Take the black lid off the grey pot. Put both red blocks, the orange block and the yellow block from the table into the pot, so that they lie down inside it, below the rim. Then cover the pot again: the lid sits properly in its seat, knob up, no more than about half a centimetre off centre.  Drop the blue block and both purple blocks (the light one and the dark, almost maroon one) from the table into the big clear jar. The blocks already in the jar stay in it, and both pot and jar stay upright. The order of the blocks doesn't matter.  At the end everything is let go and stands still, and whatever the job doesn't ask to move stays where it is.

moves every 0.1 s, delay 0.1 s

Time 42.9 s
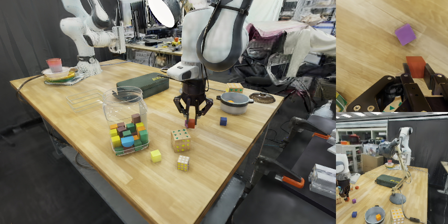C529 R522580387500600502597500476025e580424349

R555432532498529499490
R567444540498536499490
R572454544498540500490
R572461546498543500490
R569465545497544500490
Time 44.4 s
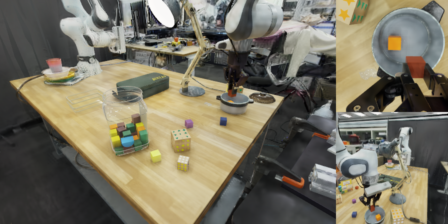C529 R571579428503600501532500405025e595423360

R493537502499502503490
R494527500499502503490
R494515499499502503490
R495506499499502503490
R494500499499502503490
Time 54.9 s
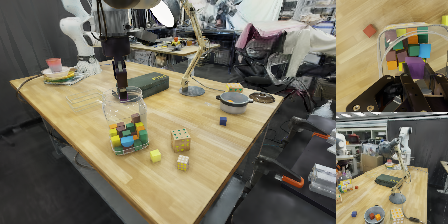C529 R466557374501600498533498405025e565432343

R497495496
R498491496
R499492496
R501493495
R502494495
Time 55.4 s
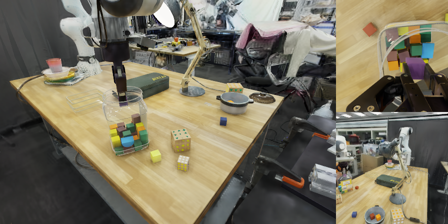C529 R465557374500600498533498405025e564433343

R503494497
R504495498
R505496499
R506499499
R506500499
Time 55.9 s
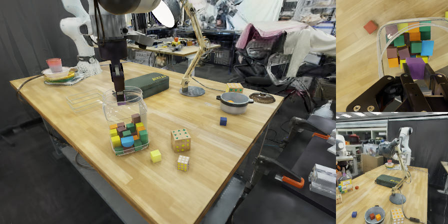C529 R464555374500600500532500405025e564432342

R505501498
R503501498
R502500498
hold
hold
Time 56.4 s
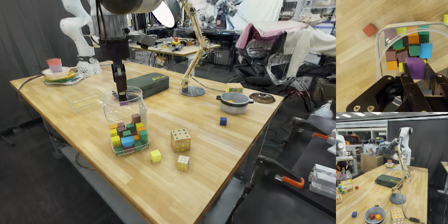C529 R466555374501600500532500405025e565432342

hold
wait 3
R499500499500500500517
R499500499500500500517
R499500499500500500517
R499500499500500500509
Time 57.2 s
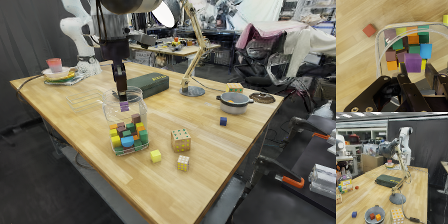C529 R466555374501600500532500405041e565431342

R501493499
R503486498
R503472498
R502461498
R503450496500503501500
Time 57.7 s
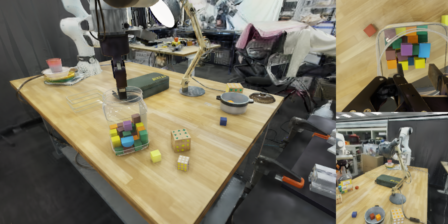C529 R466550373501600500532500405042e567429340

R504445494500506501500
R517452478500517501510
R531461462501527501510
R545479448502537501506
R554492440503544501500
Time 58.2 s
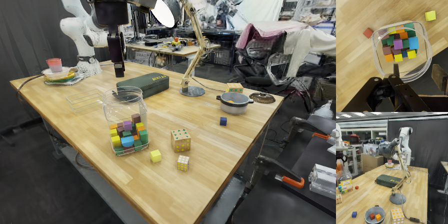C529 R471533365501600500510500400052e576421334

R551514447504548503500
R546532457505550504500
R535551475505550504500
R525563489506550504500
R513573501506550504500
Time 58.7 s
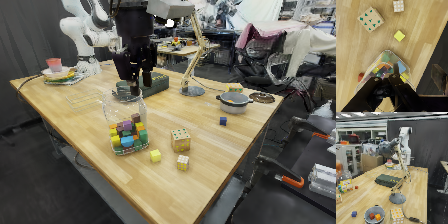C529 R488544347502600503449504414051e583415326

R504580507506550504500
R497585510505545504500
R492588512504540503500
R490576511503527503500
R488562511503516502500
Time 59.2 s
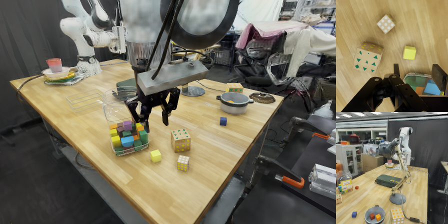C529 R493572348503600506410505456051e572422328

R485538510503507502500
R483520508503503502500
R483508507503501502500
R485503506503499502500
R487503506503499502500
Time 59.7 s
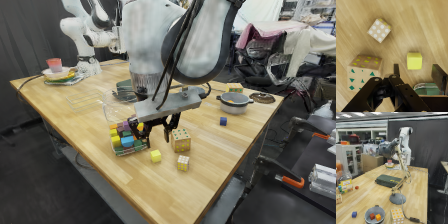C529 R492580349503600506407505463051e564428329

R489504506502498501500
R491505505
R494506503
R496505502
R498503501
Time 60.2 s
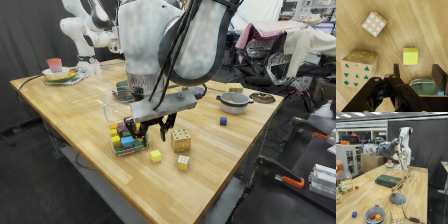C529 R490581350502600508408505462051e563429329

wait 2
R501498499
R501498499
R502498499
R502498499
R502498500
R502498500
R502498500
R502505499
R503513499501499501500
R503521499
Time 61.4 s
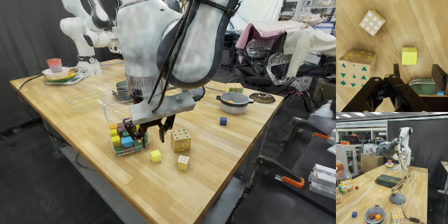C529 R489582351502600508408505461051e562431330

R504529500501498501500
R503532500
R502531502
R500526502
R498522503
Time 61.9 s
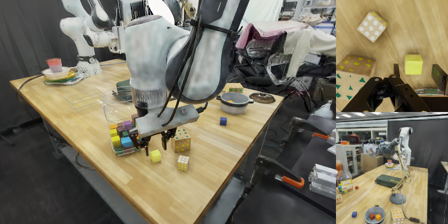C529 R491590350501600509409505460051e558434330

R496515503
R495511502
R495507502500501500460
R495506502500501500460
R496505501500501500460
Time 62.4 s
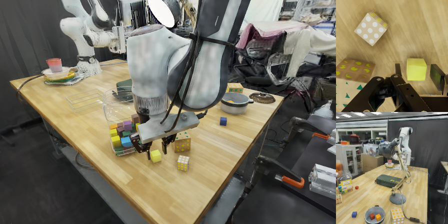C529 R491593351501600509409504460042e556436330

R497506501500500500463
R498506501500500500473
R498505501500500500474
R500494499500500500474
R503483498
R502459495
R502434493
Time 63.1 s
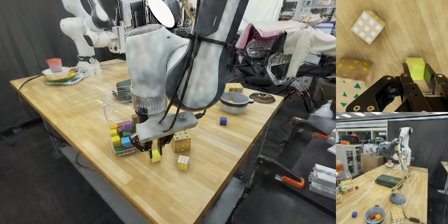C529 R490592351500600509408504460026e559434330

R508415495
R516405497
R542416512498501498490
R564430526496501498490
R583452541495501498490
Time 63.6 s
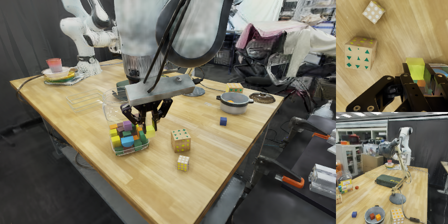C529 R490567355500599511408504462026e572422329

R592467549495500499490
R595478551495500499490
R592483549496500501490
R587484548496500502490
R584485547496500503490
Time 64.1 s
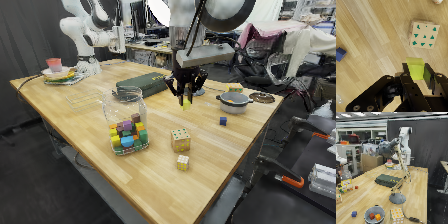C529 R521560379503600507407505465026e589414332

R581485547496500503490
R580485548496500504490
R578486548497500504490
R577487548497500504490
R575489548497500504490
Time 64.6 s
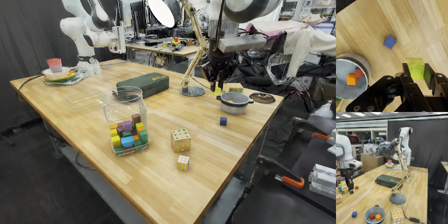C529 R550558402503600503405504468026e599411336

R574491548497499503490
R571500547497499503490
R567508548497499503490
R548528536497499502490
R531545526497498501490
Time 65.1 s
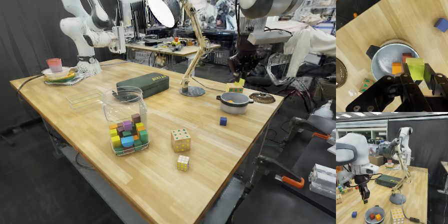C529 R578559421501600501404501470026e602413343

R512560515498498501490
R500570508499497501490
R495565504499497501490
R495557503
R496543503
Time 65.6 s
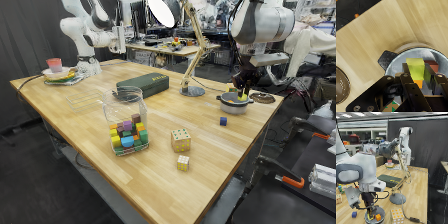C529 R582582424502600499405502470026e593423358

R497531503501499503490
R497516502501499503490
R497505501501499503490
R497498501500499503490
R496494501500499503490
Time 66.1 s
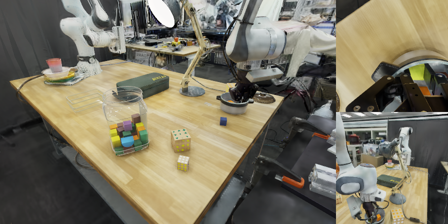C529 R582591425502600500405502470026e590430366

R497494500500499503490
R497494498500499503490
R498495498500499503490
R499494498
R499494499
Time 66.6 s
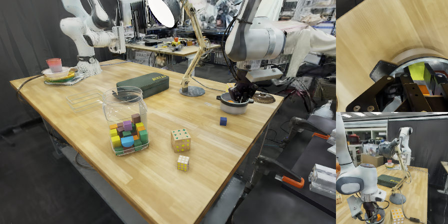C529 R581591425500600499405500469026e591430367

R500495498
R500496497
R500498495
R501500496
R501500497
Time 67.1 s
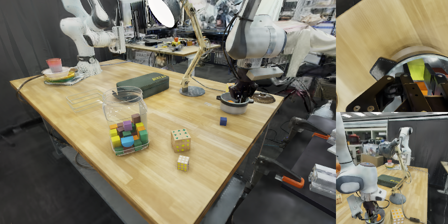C529 R581590425499600500405499469026e592429366

hold
hold
hold
hold
R500500501500500500514
R500501501500500500508
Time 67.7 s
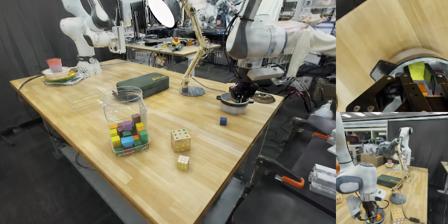C529 R581590425499600500405499469026e592429366

R500500501500500500508
hold
R501494499
R501487497
R502474497
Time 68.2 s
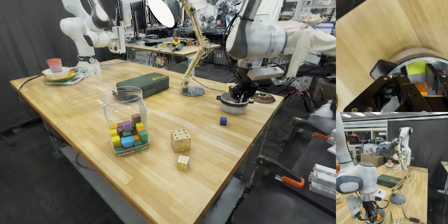C529 R581589425499600500405499469033e592428364

R502463496
R498449492497505499500
R492438487495511499500
R478445475493519499518
R466457463492524499518
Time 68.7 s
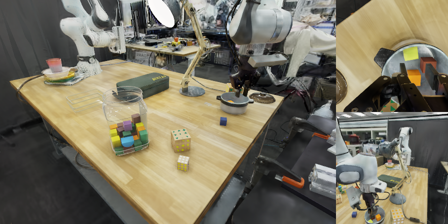C529 R579573425498600499403498476037e594421355

R454483450491530499514
R448504442490533498500
R453523445490531497500
R457533451491527497500
R473538468493519497500
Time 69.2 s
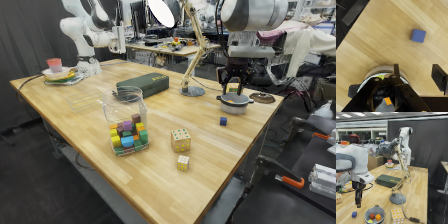C529 R560571405495599489401496512051e593417346

R486540484496512497500
R496531497499508498500
R499521504500505498500
R498512507500503499500
R497507508
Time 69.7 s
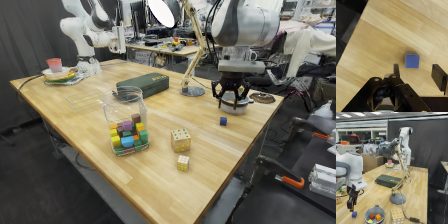C529 R557580400496599487402499521051e586420349

R496505508
R497505506
R497506505
R498505503
R499504501
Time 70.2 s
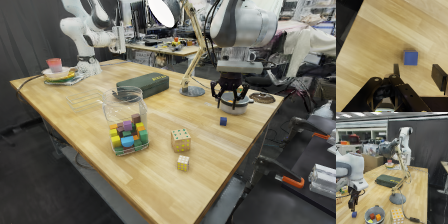C529 R556581401496599487402499522051e586421350

R499502500
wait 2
R501498499
R501498499
R501498499
R501498499
R501498499
R501498499
R501498499
R500506498
R499513497500501500500
R499522496
